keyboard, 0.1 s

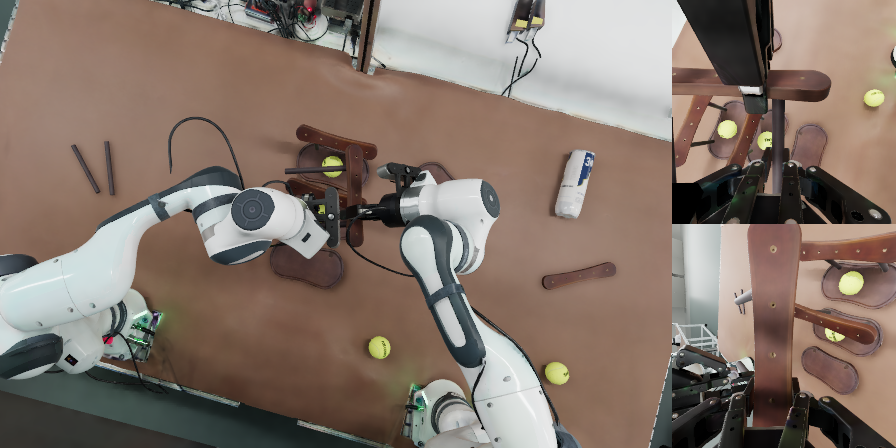R 42 1031 79, -69 72 -3, 72 69 3, 40. L -36 1041 56, 28 96 -1, 3 -2 -100, 14. Camera 1436, 1 100 6, 100 -1 0

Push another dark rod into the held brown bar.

R> x40 L> d1 r1 x14
